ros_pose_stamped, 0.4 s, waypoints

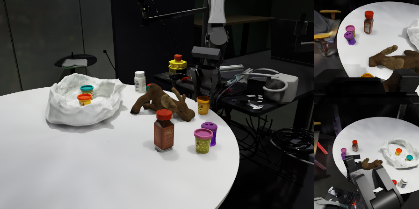R 241 204 52, 66 31 -69, 43 -90 1, 47. Camera 918 874 414, -54 -76 -37, -82 58 0
pose: {position: {x: 0.2406, y: 0.2037, z: 0.0518}, orientation: {x: -0.896, y: -0.203, z: -0.385, w: 0.083}}
gripper: {position: 0.0469}

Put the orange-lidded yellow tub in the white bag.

pose: {position: {x: 0.2598, y: 0.1887, z: 0.1602}, orientation: {x: -0.895, y: -0.188, z: -0.395, w: 0.082}}
gripper: {position: 0.0036}
